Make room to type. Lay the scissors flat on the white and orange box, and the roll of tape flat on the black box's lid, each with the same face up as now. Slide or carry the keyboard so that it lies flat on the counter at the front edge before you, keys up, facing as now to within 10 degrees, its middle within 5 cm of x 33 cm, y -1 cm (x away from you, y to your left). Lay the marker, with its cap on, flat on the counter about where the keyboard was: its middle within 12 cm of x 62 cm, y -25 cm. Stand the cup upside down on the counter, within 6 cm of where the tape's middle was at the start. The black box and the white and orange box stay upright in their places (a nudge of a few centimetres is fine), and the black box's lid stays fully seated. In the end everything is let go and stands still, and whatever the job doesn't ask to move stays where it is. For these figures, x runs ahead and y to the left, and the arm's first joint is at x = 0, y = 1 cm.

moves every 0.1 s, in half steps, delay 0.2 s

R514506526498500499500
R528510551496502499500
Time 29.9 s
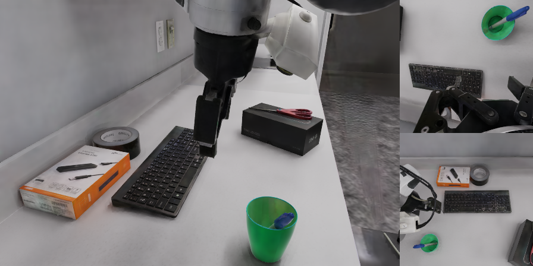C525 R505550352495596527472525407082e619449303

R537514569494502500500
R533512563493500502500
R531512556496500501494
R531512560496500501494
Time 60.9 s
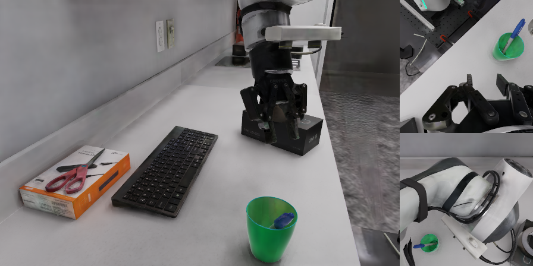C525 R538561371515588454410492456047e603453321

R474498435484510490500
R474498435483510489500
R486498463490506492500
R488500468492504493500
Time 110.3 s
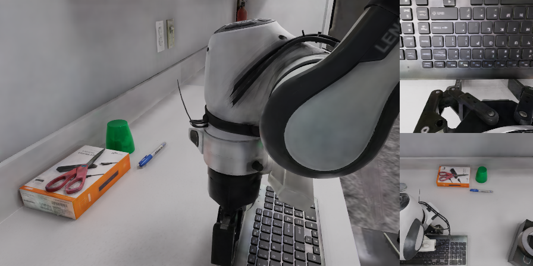C525 R512596338500600500472500404082e596453313

R529502491
R524502492
R517502493
R519502494
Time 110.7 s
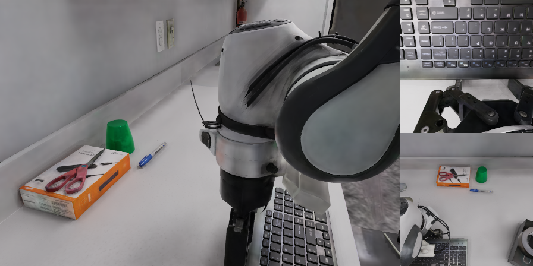C525 R516596337500600500472500404082e599452310

R522502493
R522502491
R517502495
R510504497
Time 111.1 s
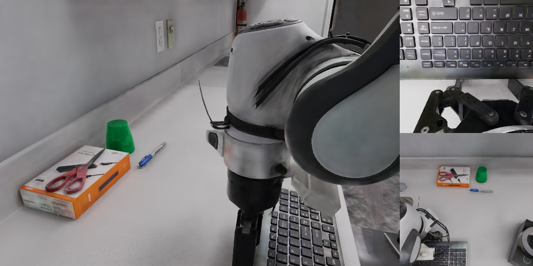C525 R519596336500600500472500404082e601451308

R506504500
R506504500
R506504500
R506504500
R504502499
R504502499
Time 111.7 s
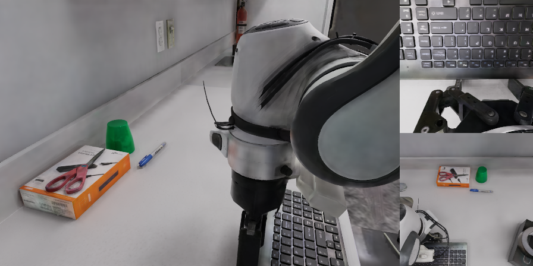C525 R520596336500600499472499404082e601451308

hold
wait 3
R495474502
R488450504
R483430505
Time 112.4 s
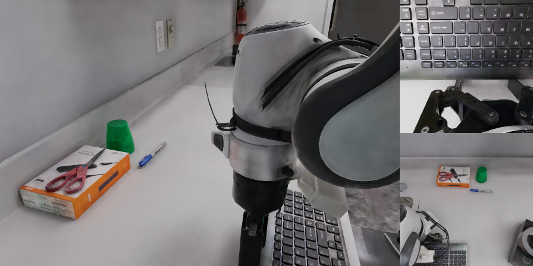C525 R520596336500600499472499404082e603451306

R480430501
R484438503
R483436505
R486434503
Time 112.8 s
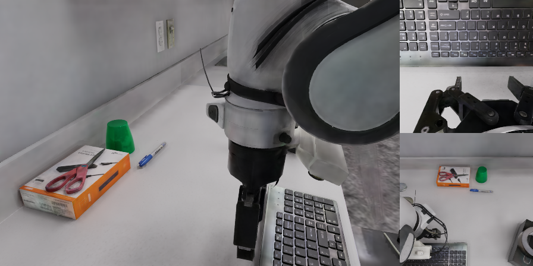C525 R518583337500600499472499404082e609450300

R487434502
R491460501
R494486500
R496502501
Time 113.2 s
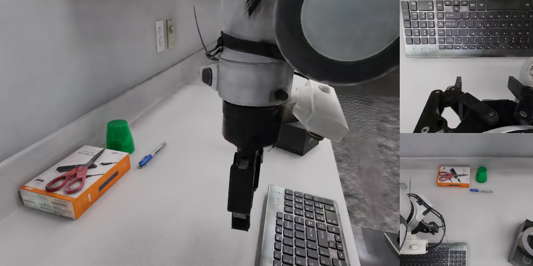C525 R516571337500600499472499404082e613450297

R493500502
R493496502
R493496502
R496498501
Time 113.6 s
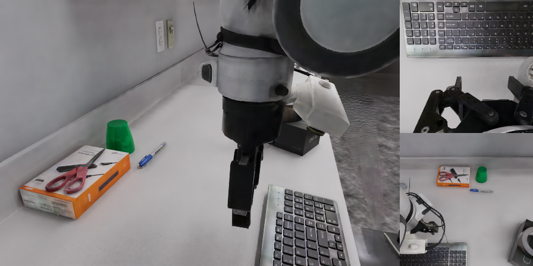C525 R516572337500600499472499404082e613450296

hold
hold
hold
hold
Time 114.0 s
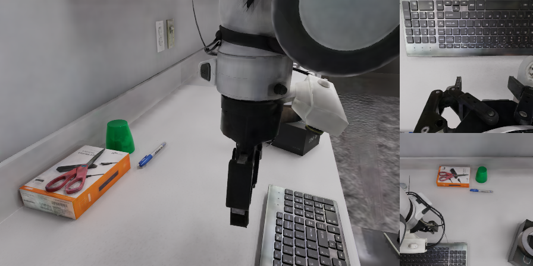C525 R516571337500600499472499404082e613450297

hold
hold
hold
hold
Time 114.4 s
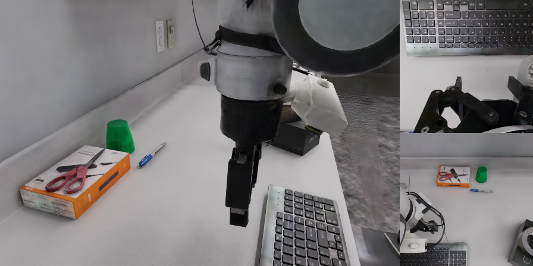C525 R516571337500600499472499404082e613450297

hold
hold
hold
hold
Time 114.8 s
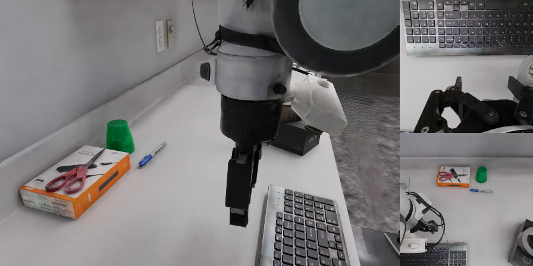C525 R516571337500600499472499404082e613450297

hold
hold
hold
hold
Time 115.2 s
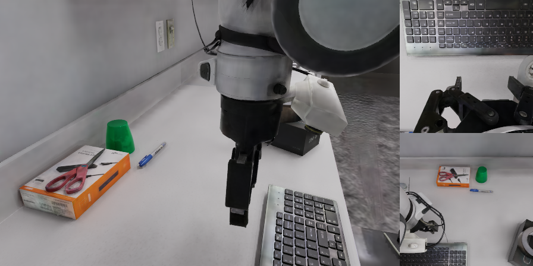C525 R516571337500600499472499404082e613450297

done
